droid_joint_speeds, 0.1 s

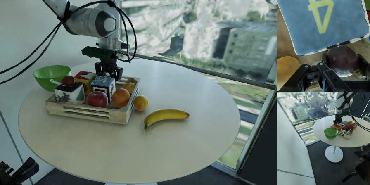R joints 2 45 7 -85 -6 124 7, 682 100 26, -11 -1 -99, -11 99 0, 55. Camera 166 -416 398, 72 48 -50, 57 -82 3

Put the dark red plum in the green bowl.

[-0.04, -0.03, 0.03, 0.03, 0.04, -0.13, -0.05, 0.83]
